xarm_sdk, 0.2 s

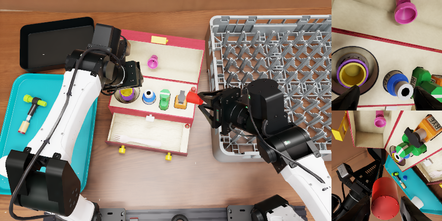R 285 -67 254, 54 66 -53, -63 -11 -77, 26. L 383 121 179, 28 -32 -90, 0 -94 33, 51. Camera 32 36 907, 33 -1 -94, -2 -100 1
right.set_servo_cartesian([285.1, -67.2, 254.0, -124.4, 20.6, -53.0])
right.set_gripper_position(254)
left.set_servo_cartesian([383.4, 121.1, 178.9, 159.8, -15.4, 5.8])
left.set_gripper_position(487)

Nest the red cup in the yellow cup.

right.set_servo_cartesian([210.7, -29.9, 293.9, -103.2, 22.1, -24.9])
right.set_gripper_position(213)
left.set_servo_cartesian([352.3, 91.5, 239.7, 132.7, -11.8, 20.1])
left.set_gripper_position(498)
